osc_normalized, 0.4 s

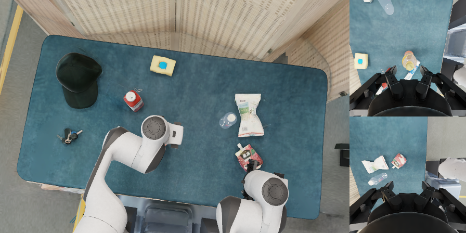R 337 -249 322, 3 0 -100, -100 3 -3, 85. L 451 89 244, 0 0 -100, -100 -1 0, 71. Camera 378 21 1486, 13 2 -99, 14 -99 0

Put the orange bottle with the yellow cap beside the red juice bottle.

[0.000, 0.000, 0.000, 0.000, 0.000, 0.000, -1.00, -0.002, 0.000, -0.123, -0.001, -0.005, -0.001, 0.48]
